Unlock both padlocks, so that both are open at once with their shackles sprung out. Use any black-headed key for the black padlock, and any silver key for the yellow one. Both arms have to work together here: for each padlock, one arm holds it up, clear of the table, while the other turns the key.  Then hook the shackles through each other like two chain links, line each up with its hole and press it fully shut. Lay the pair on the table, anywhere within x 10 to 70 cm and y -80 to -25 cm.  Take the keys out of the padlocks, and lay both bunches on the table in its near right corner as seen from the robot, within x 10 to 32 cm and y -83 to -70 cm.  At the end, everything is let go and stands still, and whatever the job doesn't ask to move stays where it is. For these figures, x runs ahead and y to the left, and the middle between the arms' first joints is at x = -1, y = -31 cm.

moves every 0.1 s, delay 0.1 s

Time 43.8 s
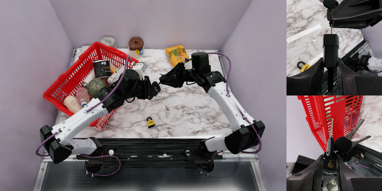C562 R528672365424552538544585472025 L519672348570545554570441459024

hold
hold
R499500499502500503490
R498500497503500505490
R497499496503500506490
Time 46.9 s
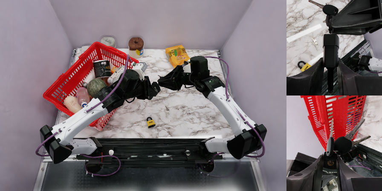C562 R525672362421548539540588473025 L518673348570546555570441459024

R497500495493495494490 L501498500
R498500495492495491490
R498501496496497496490
R499502496500498500490
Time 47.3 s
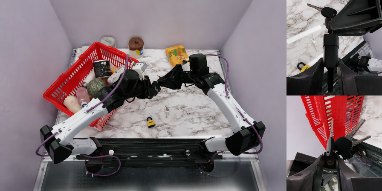C562 R525672362422553534544585470025 L519672349570544556570441459024

R499502497 L500502498
R499502497 L500501498
R500501497
R500501497
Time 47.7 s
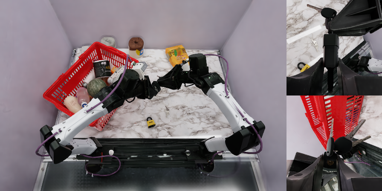C562 R525672362422552535543585471025 L519672349570545555570441459024

R500501497
R500501497
R500501497
R500501497
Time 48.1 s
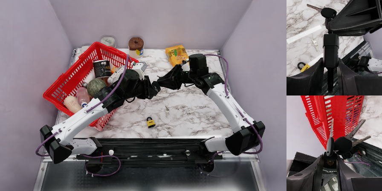C562 R525672362421551535543586471025 L519672349570545555570441459024

R500501497
R500501498
R500501498
R500501498
R500501498
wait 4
R501500498498501495490 L500500500502500502490
R501500498496502490490 L500500500503500504490
R502500499493502486490 L499499501505500506490
R501499501492501483490 L498499504507499508490
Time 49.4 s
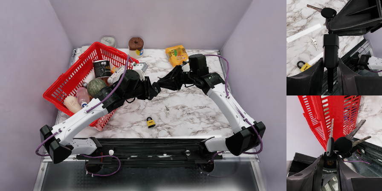C562 R525672360424555534546583468025 L519672348571546554570442458024

R500503502491500482490 L497502505507498510490
R501508501489501482490 L498507505506498511490
R502510500491501486490 L499508504504498509490
R502509500494502490490 L499507504503498507490
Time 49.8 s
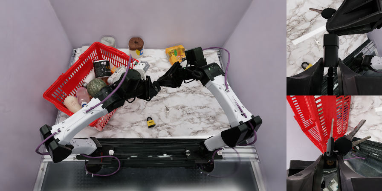C562 R525671360432567529557574464025 L519670348568547556573448455024

R501507501497502493490 L499506504502498505490
R500504503499501495490 L498504505503498504490
R499502504499501496490 L498502506503498503490
R498502504500501497490 L497502506503497502490
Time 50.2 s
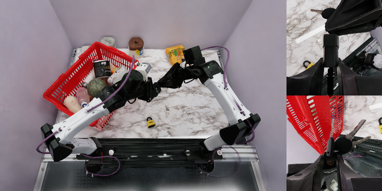C562 R526672359435571526560569461025 L519672347568549556574450454024

R499502504 L498502506502497502490
R500502502 L498501504
R500501502 L499500503
L499500503
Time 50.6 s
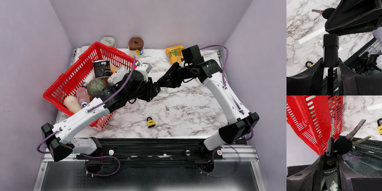C562 R526673360437573527562568460025 L519672348566549557575453454024

L499499502
L499498501
hold
R503500505500502500490 L499501497499501500490
R506500511501503499490 L498502495498501501490
R506500513502504500490 L498503494497502501490
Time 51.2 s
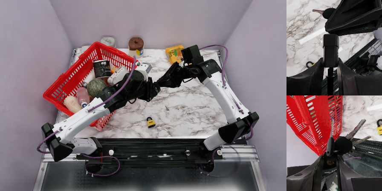C562 R525673361437573527562568461025 L519672348565549558576453454024

R507500515504504501490 L498504492497502501490
R508501517507506504490 L497506490495502499490
R509500520510507508490 L497507488493503497490
R509500519512507512490 L497507488491503495490
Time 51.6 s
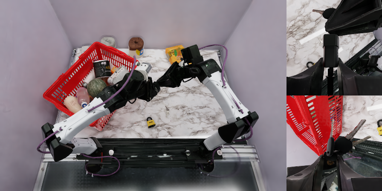C562 R525673361435571527560570462025 L518673348564550558577454455024

R510498518514507513490 L500505487491504493490
R510497519515508513490 L500504487491504491490
R509496520515508513490 L500504487491504491490
R509495521516508514490 L499503487491503490490
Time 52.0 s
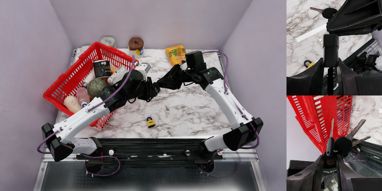C562 R525674361427560533550580466025 L519674348567550555574449457024

R508493521517508514490 L498502486490503489490
R506491517514506511490 L499499488493503490490
R505490514511505508490 L499496490495502491490
R505490513509504505490 L499495490497502493490
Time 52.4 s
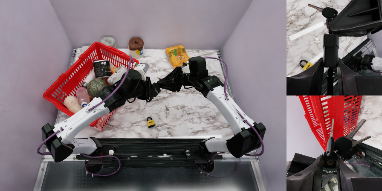C562 R525674361422551537542586471025 L519674349569549554572443460024

R507493514506505503490 L499499488496503495490
R510495515505507500490 L499501486496504497490
R510496516504507498490 L499502485496504498490
R511496517503508497490 L498503484496505499490
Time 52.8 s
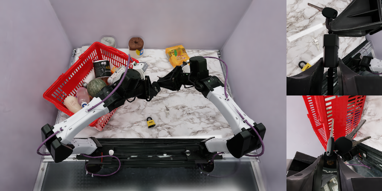C562 R525673362421548538540587473025 L519673349569548555571442460024

R512496518503508496490 L498503484497505500490
R511497519502508495490 L496504484497504501490
R511498519502508496490 L496505484497504501490
R510498519503508497490 L495506485496504501490
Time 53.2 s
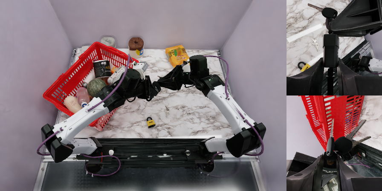C562 R525673362422551537543586472025 L519673349569547555571442460024

R510498519504508498490 L495506484496504501490
R510498519504508498490 L495506484496504501490
R510498519504508498490 L495506485496504501490
R508498518504507498490 L495506485496503501490
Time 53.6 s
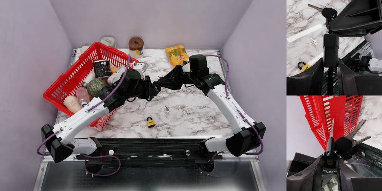C562 R525673362423552536543585471025 L519673349570546555571442460024

R507499517504507498490 L495507486496503502490
R507500516503506499490 L496508488496503502490
R505501512502505499490 L499508491496503502490
R501499505 L502507496498502501490
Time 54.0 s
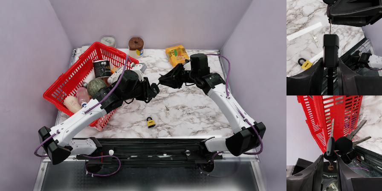C562 R528673367427553544544585471025 L517673345571548552570441459024

R497497497 L502505502
R496497494500497502490 L501503504
R496497494499497502490 L501500505
R497497494499498502490 L501500505
